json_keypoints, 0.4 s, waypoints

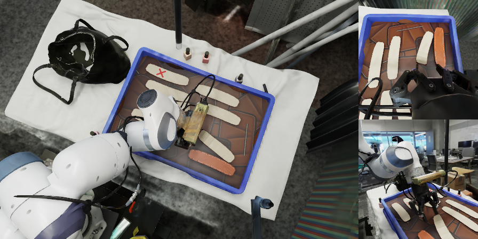R 436 -318 112, -2 -50 -87, -100 4 0, 62. Camera 229 -324 1272, 21 7 -97, 33 -95 0
{"arm": {"points": [439.0, -258.4, 216.4, 477.3, -319.6, 112.1, 395.1, -316.2, 112.4]}}

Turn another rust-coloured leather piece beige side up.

{"arm": {"points": [437.6, -257.9, 217.0, 475.8, -319.7, 113.1, 394.0, -316.0, 113.1]}}
